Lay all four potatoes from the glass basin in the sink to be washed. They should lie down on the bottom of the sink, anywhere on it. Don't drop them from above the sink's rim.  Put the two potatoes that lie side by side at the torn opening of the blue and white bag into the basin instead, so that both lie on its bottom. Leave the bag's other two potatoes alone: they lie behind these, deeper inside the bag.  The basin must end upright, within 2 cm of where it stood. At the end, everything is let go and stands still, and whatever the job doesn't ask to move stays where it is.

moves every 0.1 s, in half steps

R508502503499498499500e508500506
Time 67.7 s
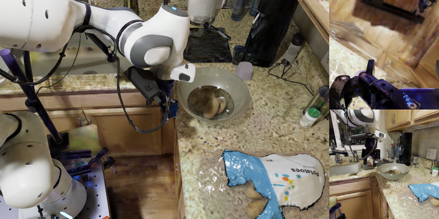C553 R491667368484597482442506581087e409556320

R533506510495494497500e529500523
R569512526490486495500e561502544
R612522547488476492500e603508564
R646534573492468494500e646518570
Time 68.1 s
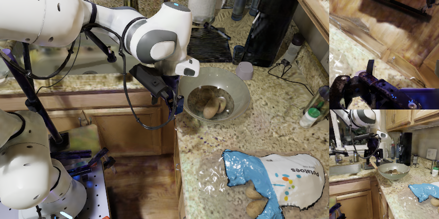C553 R499668371490597477437512577087e415556324

R669544598500464497500e682532559
R682544616511464501500e703548538
R687534625521468500500e709560508
R690510625534472499500e701570473
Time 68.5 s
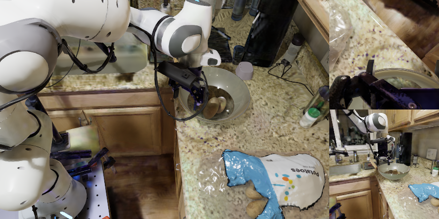C553 R520674386496597478425512566087e437560330

R688482619544478495500e681572445
R669460595544484495500e649568433
R626462562536492498500e606554442
R577474538523494498500e566536462
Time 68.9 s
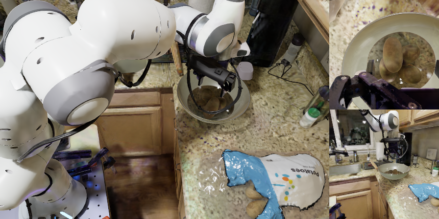C553 R542670398499600496421502562087e456568324

R538486525513496499500
R516492515506496497500
R508492509
R508490503
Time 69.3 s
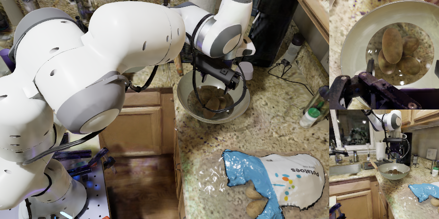C553 R544670400498600500421499561087e460570322

R510492499
R510494496
R507498496
R504500496
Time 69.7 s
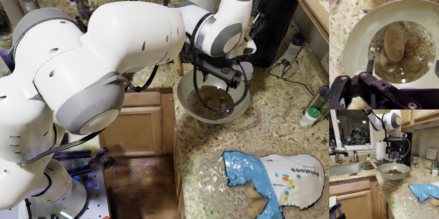C553 R545669400500600500420500561087e460570321

hold
hold
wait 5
R500530503500500500492
R501560504500500500492
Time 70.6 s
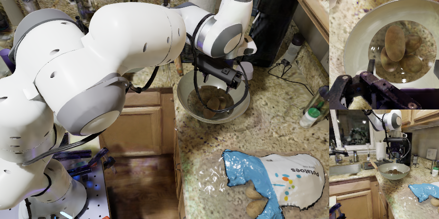C553 R546670400500600500420500560082e461571321

R500584506499502501494
R500602506
R500604506
R500596506
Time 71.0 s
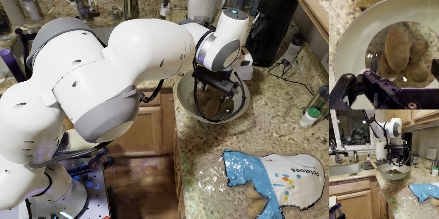C553 R546681400499600501419499559079e466575321

R500574506499506499500
R500560503499506499500
R500548500497506497500
R499542499496506498500
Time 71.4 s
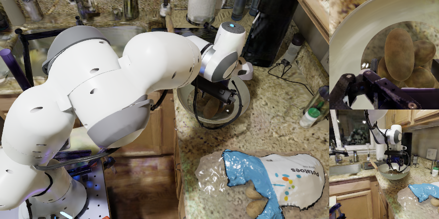C553 R546692401499600502419498559079e471579321

R497538497496506498500
R497532497496506498500
R500528497496506498500
R499526496496506498500
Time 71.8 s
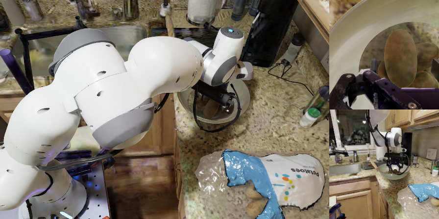C553 R546697402499600502419498559079e473581321

R499526496497506497500
R500526497497506497500
R499522496496506498500
R499516496496506498500
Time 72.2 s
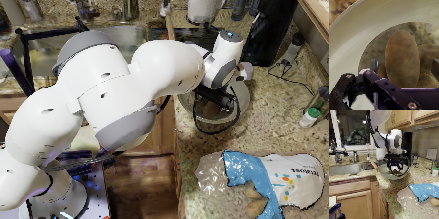C553 R546699402499600502419498559079e474582321

R499510496496506498500
R499506496496506498500
R499506496495506497500
R499506496495506497500
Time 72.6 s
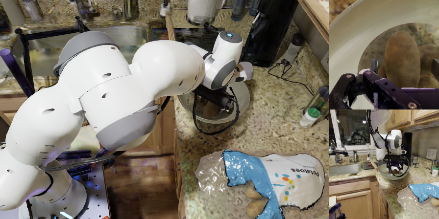C553 R546700401499600501420498560079e474582321

R500504497497504497500
hold
R500496494
R502494493
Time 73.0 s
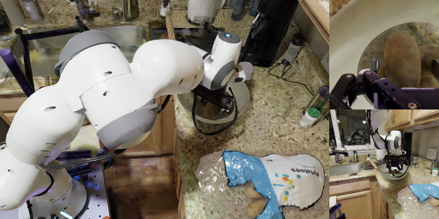C553 R546701402499600501421499561079e474582322

R500494494
R499494496
R496496498
R495500497
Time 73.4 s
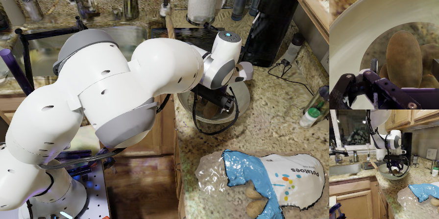C553 R546700401500600500421500561079e473582322

R495502497
R496502498
hold
hold
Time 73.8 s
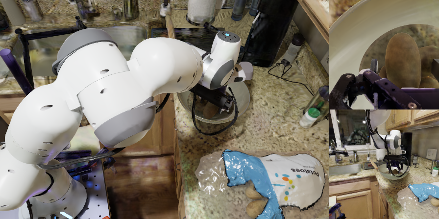C553 R546700401500600500420500561079e473582322

hold
R500500500500500500460
R500500500500500500460
R500500500500500500460
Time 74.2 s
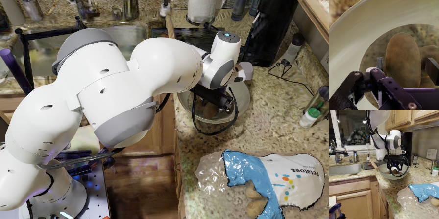C553 R546700401500600500421500561066e473582322

R500500500500500500460
R500500500500500500460
R499500501500500500460
R499500501500500500460
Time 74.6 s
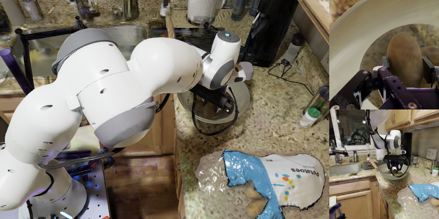C553 R546700401500600500421500561050e473581322

R499500501500500500460
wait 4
R498464504500500494490
R497430505501500489490
R493398522501500475490
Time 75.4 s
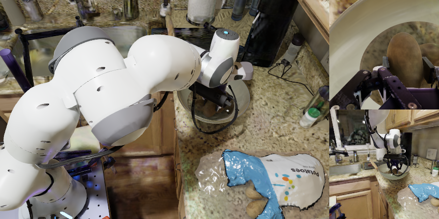C553 R546697402503600501421502561050e470579323

R485378535499500460490
R478386547500500452490
R470402551499498448490
R467426559503496446490
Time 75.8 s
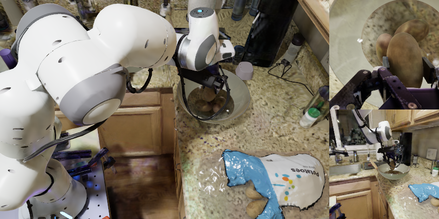C553 R544681412526597503423519561050e459570326

R468444566507496451490
R478462550506496462490
R484470554512496468490
R491472565517494468490
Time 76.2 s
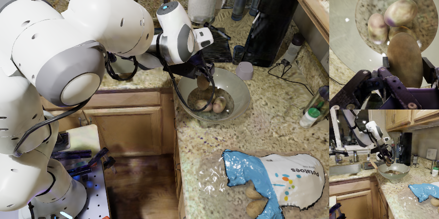C553 R538676421544589508426531560050e450566331

R493474573520492471490
R493482585524490476490
R494484592527490479490
R499488598528490480490
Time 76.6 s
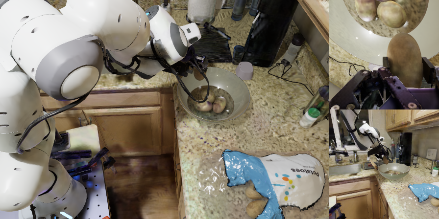C553 R534674433554581521427533560050e449566333

R502500603529488487490
R508508611533488492490
R515514618533488495490
R522514596527492497490
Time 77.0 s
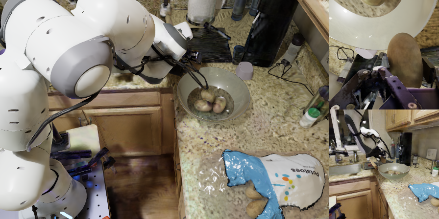C553 R530675445557574535425528560050e453569336

R519522596525492501490
R513526601528492504490
R507530609531492504490
R512526591525494504490
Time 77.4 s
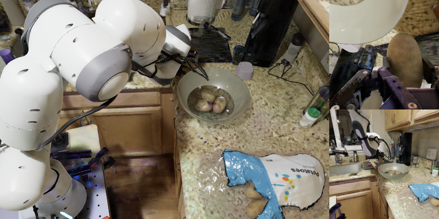C553 R528679455553571546422520560050e460574339

R504528591526496508490
R494526595528496513490
R485524603532496514490
R494516586526496511490
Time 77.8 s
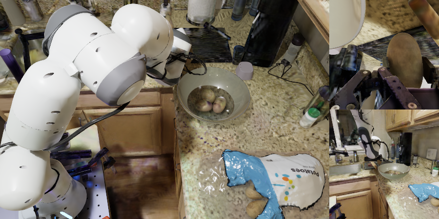C553 R523684465548569555420508559050e466580342

R488514586527498516490
R481514587529498520490
R477510585530498521490
R469508585531496526490
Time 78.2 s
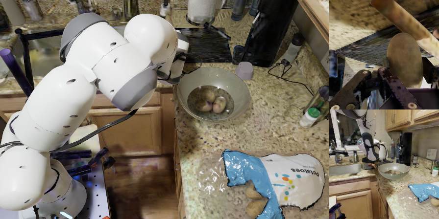C553 R515688474540567563418494557050e472587344

R463508582532496530490
R472504571528498528490
R468500566528498531490
R462496566529496533490
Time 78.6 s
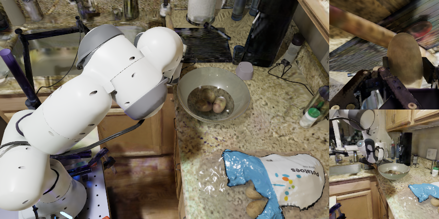C553 R504690482527565571419476553050e478595344

R470492559527496530490
R466488558525498531490
R463486557527498533490
R469484552525498531490
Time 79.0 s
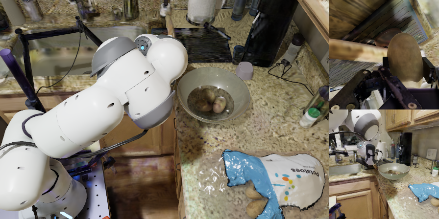C553 R492690488514561578422459546050e482603344

R465484553524500532490
R463484555524500535490
R469484552524502532490
R466486555522504534490
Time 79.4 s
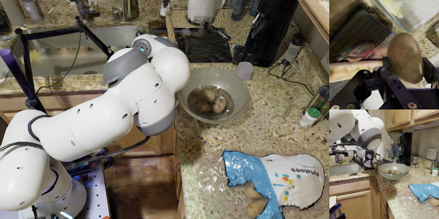C553 R480689494502556583428443540050e486612344

R464490556522504537490
R467492553519506536490
R466498558518506538490
R466502560515508538490
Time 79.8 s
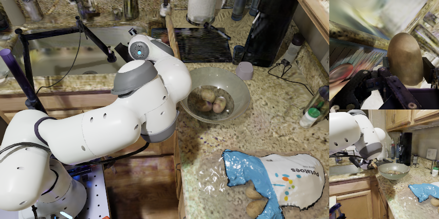C553 R468689498491551586439429536050e488622346

R470502562514508536490
R489502553510508529490
R499502550509508525490
R509502546507508523490
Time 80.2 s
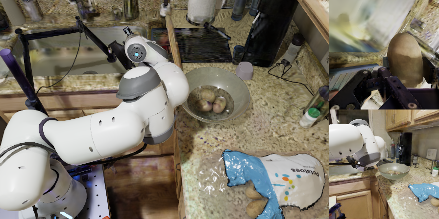C553 R459690503484547587448421533050e488630349

R512500543506510522490
R513500542505510520490
R515500538503510519490e489532526
R518502535503508516490e489528523
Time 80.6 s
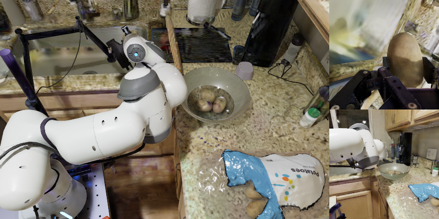C553 R455690506480544588454417532050e487634352

R522502534502508514490
R525506531502508514490
R524510530501510513490
R527512527502510511490
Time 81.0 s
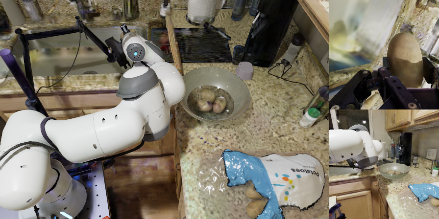C553 R453690508478543588458415531050e486635354

R531510523501510510490
R536508522501510507490e494518514
R538504522503508506490
R540502521501508504490
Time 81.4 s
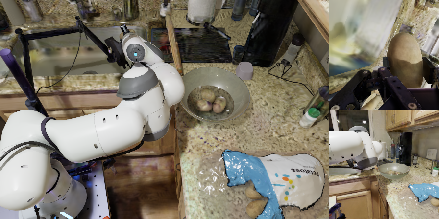C553 R452690509478542588460414531050e485636355

R540506518500508503490
R535506515501508501490
R522506510e500510503
R510504505
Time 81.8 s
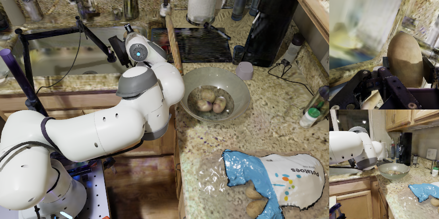C553 R457691511480542589462413533050e485636356

hold
R496502501
R496498498
R499496499
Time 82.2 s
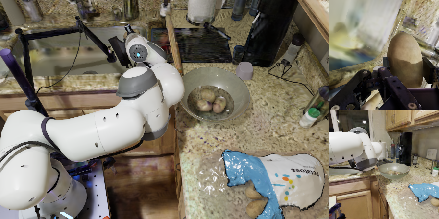C553 R457692511480542589462413533050e485637356

R500494500
R501494499
R501496499
hold
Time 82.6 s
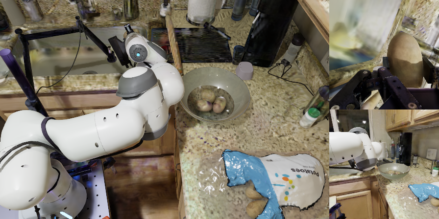C553 R456691511480541589462413532050e485637356

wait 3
R503504503497502503490e498496504
R508518517491510505490e492500512
R514540536483520508490e484510527
R518570556471530513490e474520542
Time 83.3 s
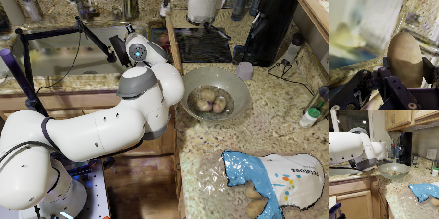C553 R459693513484544588466414538050e484638357

R512604567458538519490e460532560
R498638566448542523490e448542574
R478670550436542525490e438552580
R455698522426540529490e429558583
